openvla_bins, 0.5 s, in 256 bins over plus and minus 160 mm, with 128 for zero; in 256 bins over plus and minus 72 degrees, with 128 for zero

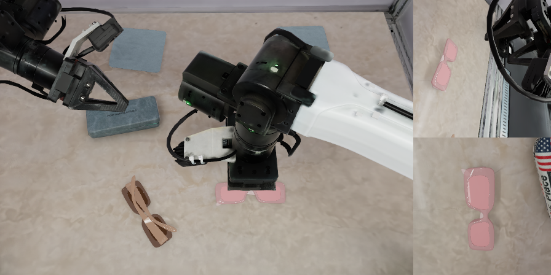R 63 47 554, -1 42 91, -1 -91 42, 66. L -137 -54 533, 87 43 25, 16 23 -96, 22. Camera 701, 1 -45 -89

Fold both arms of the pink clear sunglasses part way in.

163 151 179 129 127 127 176 128 128 127 128 128 128 59
